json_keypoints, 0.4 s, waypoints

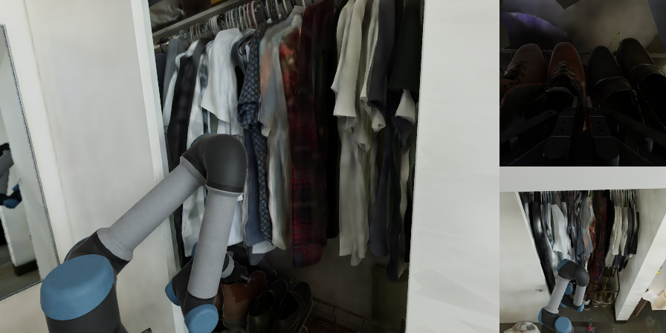R 491 -7 -91, 64 4 -77, 6 -100 0, 8. Camera -138 -540 494, 79 59 -18, 59 -81 -6
{"arm": {"points": [414.6, -12.0, 0.9, 490.6, 7.1, -91.1, 492.4, -21.3, -91.1]}}

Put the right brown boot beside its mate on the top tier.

{"arm": {"points": [414.6, -12.3, 1.3, 490.7, 4.1, -90.8, 492.1, -18.9, -90.8]}}
